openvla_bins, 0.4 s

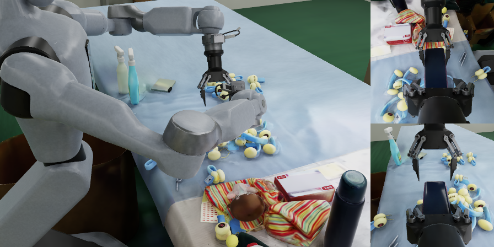R 130 -3 1327, -13 14 98, 99 -9 14, 75. L 116 -70 1353, 8 99 9, -99 9 -14, 90. Camera 854, 0 -85 -53

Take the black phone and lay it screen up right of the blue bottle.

128 128 128 128 128 128 154 133 156 133 127 127 127 255
